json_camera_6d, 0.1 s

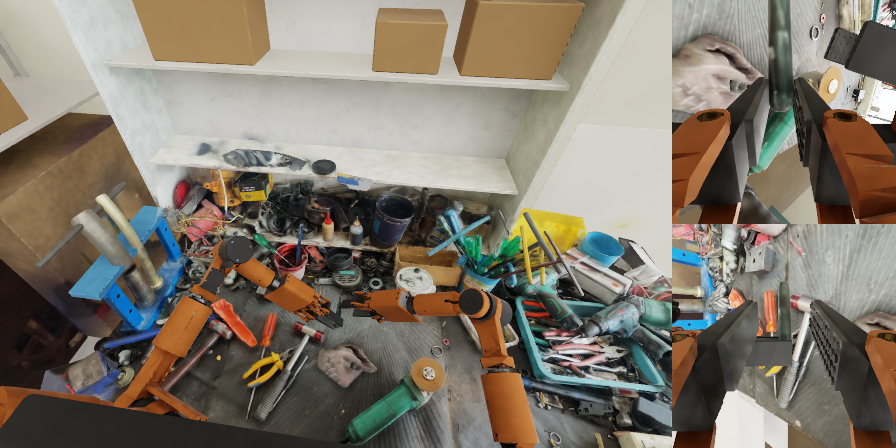R 39 212 804, -62 23 75, 71 57 42, 35. L -4 248 808, 70 58 41, 70 -45 -56, 16. Base. Head 8 44. Camera 927, 0 -72 -69
{"right": {"position": [0.039, 0.212, 0.804], "rotation": [0.332, -0.789, 0.516, 0.708, 0.570, 0.416], "gripper": 0.035}, "left": {"position": [-0.004, 0.248, 0.808], "rotation": [0.138, -0.683, 0.718, 0.697, -0.447, -0.560], "gripper": 0.016}, "base": [0.000, 0.000, 0.000], "head": [0.138, 0.768]}

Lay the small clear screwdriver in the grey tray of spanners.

{"right": {"position": [0.038, 0.211, 0.809], "rotation": [0.340, -0.787, 0.515, 0.705, 0.576, 0.413], "gripper": 0.037}, "left": {"position": [-0.004, 0.248, 0.808], "rotation": [0.138, -0.684, 0.717, 0.698, -0.446, -0.560], "gripper": 0.000}, "base": [0.000, 0.000, -0.001], "head": [0.137, 0.766]}
